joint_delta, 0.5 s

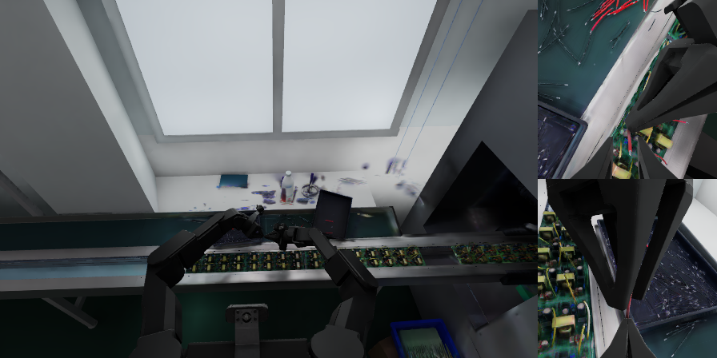R joints -51 26 56 -58 -31 50 -1, 549 -50 91, 27 89 -36, 96 -23 15, 0. L joints 67 -15 -78 56 87 -21 -59, 552 -20 107, 1 -60 -80, -81 -48 34, 17. Camera -109 -54 1141, 70 -1 -72, -3 -100 -2

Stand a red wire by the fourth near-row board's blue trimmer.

L500503500500500500500498
